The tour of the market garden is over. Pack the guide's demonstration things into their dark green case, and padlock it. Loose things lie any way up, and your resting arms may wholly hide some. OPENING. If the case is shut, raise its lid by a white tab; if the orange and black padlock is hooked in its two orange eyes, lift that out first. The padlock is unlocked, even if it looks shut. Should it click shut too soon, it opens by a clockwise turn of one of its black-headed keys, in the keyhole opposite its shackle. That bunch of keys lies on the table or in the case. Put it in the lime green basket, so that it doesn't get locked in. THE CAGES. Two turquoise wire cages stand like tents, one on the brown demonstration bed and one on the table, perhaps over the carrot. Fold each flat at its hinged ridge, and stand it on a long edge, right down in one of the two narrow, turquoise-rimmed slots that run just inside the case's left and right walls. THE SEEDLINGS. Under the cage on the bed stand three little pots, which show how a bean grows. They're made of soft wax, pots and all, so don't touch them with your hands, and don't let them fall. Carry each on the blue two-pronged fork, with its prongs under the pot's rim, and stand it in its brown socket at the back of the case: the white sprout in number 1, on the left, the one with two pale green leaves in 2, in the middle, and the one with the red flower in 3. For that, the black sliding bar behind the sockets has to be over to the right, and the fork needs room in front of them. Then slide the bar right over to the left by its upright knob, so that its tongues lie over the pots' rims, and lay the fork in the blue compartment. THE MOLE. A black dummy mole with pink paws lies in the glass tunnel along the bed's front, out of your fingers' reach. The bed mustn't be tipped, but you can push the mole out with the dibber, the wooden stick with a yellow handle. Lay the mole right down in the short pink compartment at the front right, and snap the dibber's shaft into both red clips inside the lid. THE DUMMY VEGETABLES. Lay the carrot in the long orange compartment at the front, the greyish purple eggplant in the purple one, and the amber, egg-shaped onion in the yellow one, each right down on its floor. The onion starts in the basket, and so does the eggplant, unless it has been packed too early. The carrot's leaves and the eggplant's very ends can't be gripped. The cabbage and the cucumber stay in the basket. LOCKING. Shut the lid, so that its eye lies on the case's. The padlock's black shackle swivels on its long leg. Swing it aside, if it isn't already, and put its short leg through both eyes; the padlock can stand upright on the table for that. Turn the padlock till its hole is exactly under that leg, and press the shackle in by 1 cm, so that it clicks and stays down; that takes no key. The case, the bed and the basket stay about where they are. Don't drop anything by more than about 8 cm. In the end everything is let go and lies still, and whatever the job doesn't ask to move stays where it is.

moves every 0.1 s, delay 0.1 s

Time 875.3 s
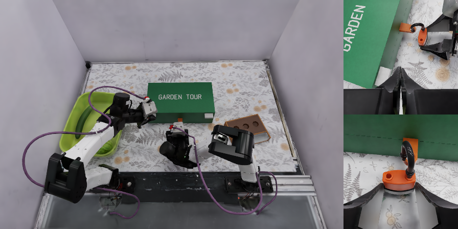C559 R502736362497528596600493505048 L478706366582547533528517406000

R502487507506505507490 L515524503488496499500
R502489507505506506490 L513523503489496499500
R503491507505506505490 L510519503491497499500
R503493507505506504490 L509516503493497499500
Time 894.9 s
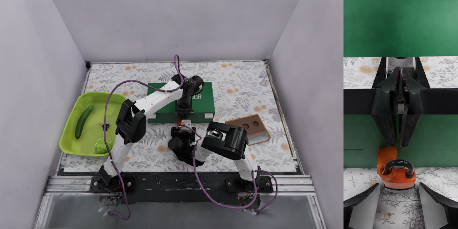C559 R508740369501522598600500499060 L508719372500599516600500499004

R504494492 L456464498
R507490492499501500500 L451468497
R509487489497501500500 L450476495
R510484488496501500500 L450484493499503502500
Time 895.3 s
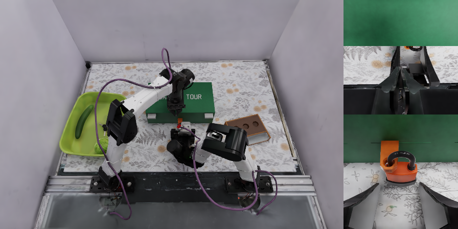C559 R508739367501522597600500499060 L498710374502598517600498501004

R510485488497500500500 L455486494499503502500
R512487488495500499500 L462486496500503501500
R513491488494500498500 L469486495500503500500
R514491488493500498500 L471489494500503500500
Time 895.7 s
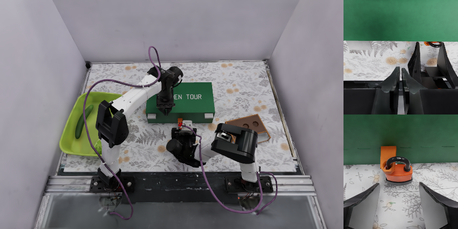C559 R509735365502525597600502498060 L487708373500599517600500501004

R511491489494499499500 L474490495
R509493490494499499500 L477490495
R507494491495499499500 L480490496
R506494491495499499500 L480491495
